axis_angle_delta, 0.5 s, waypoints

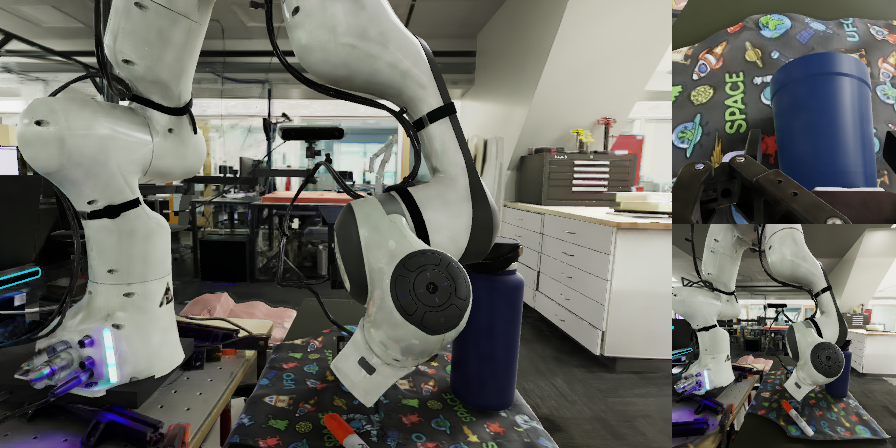R 374 53 30, -8 81 -58, 100 10 0, 88. Camera 343 -540 318, -7 99 -12, 100 7 2

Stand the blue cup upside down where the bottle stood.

position: 0.0 -0.1 0.0; rotation: -0.41 0.16 -0.90 0.2; gripper: 4.7
